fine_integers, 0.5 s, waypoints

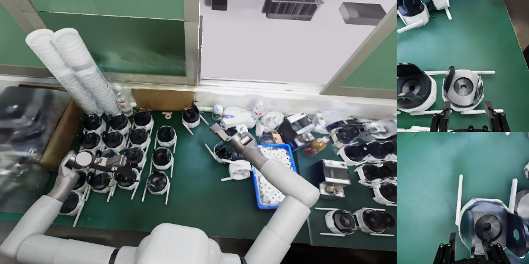R 537 -163 122, 24 21 -95, 67 -74 1, 40. L 349 255 190, -3 -76 -64, -100 2 1, 55. Camera 79 -39 1172, 48 1 -88, 6 -100 2
53746,-16336,12202,-27957,-10843,-4565,4035,34944,25513,19036,16807,-17125,7678,5517

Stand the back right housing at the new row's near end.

53947,-16336,11279,-28009,-10776,-4473,0,37853,29560,23247,18478,-15453,9048,5631
